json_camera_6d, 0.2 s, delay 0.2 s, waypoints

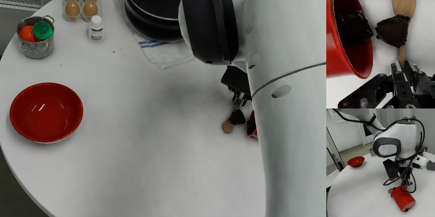R 200 -20 1095, -15 57 81, -88 -45 16, 9. Camera 862, 15 -56 -81
{"arm": {"position": [0.200, -0.020, 1.095], "rotation": [-0.452, 0.686, -0.571, -0.880, -0.448, 0.158], "gripper": 0.009}}

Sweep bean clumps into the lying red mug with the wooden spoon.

{"arm": {"position": [0.208, -0.020, 1.096], "rotation": [-0.410, 0.719, -0.562, -0.901, -0.417, 0.123], "gripper": 0.000}}
